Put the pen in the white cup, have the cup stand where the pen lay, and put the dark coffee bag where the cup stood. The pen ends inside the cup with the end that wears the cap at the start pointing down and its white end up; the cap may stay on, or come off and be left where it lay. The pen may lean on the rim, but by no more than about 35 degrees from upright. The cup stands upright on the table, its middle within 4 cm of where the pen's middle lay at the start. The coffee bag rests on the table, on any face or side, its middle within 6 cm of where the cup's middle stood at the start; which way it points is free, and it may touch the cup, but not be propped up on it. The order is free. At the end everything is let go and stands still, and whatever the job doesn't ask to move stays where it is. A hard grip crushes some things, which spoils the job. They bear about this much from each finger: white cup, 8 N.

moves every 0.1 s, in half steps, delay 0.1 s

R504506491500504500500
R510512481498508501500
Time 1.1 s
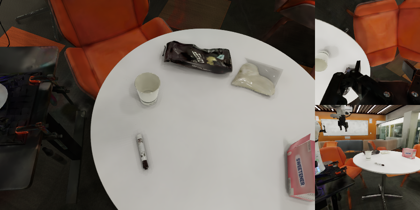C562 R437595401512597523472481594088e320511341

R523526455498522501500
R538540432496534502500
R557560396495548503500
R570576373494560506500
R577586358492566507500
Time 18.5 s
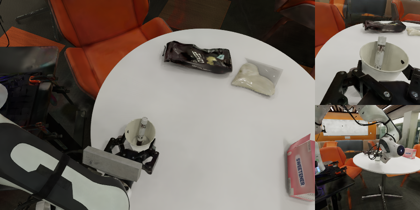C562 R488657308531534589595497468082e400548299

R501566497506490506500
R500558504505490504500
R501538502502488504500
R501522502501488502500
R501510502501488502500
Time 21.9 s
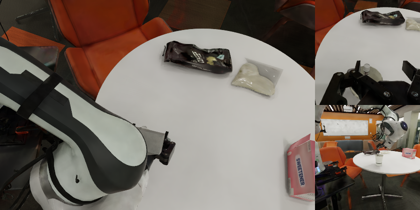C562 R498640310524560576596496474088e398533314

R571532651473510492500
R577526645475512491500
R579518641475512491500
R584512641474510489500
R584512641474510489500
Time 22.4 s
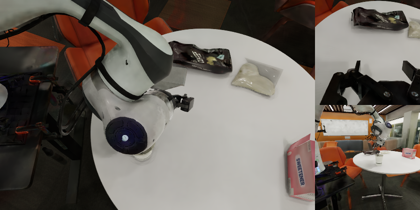C562 R513645340528571565596487473088e402530329

R586514642475510488500
R592518639475510488500
R598522638476510490500
R604528637476508490500
R609532637474508489500
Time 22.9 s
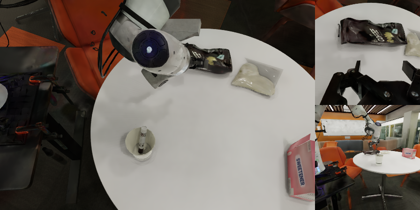C562 R527646370533578553594478473088e407532343

R608532628475508488500
R608532619475508488500
R593528591481506490500
R578524564485506492500
R559520534489506492500
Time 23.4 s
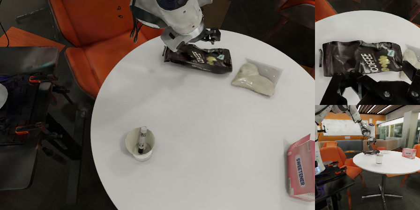C562 R542649395537583541592471476088e415542359

R549516514492506493500
R535512501494504494500
R527510495497504495500
R519508494497504495500
R515508494
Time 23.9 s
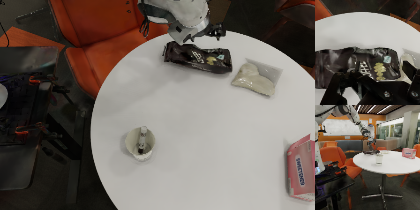C562 R547650399539584538592469475088e417547363

R513508495
R511508496
R510508497
R508508498
R504504500
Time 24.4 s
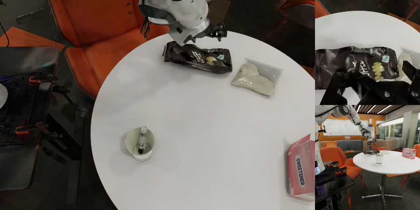C562 R548651399541584537591467475088e417548364

hold
hold
hold
hold
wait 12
R507504521501500502461
